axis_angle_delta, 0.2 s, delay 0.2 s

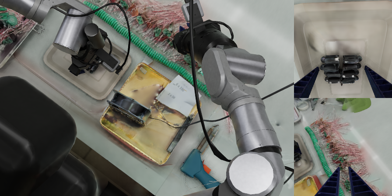R 518 -67 219, 35 61 -71, 87 -50 -1, 20. L 325 138 17, 0 -7 -100, -100 -1 0, 94. Camera 156 -201 1197, 14 10 -98, 58 -81 0

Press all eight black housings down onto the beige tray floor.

right rotation: -0.72 -0.30 -0.62 0.1; gripper: 1.9
left position: 0.2 -0.2 0.0; rotation: -0.05 -0.93 0.37 0.3; gripper: 7.7
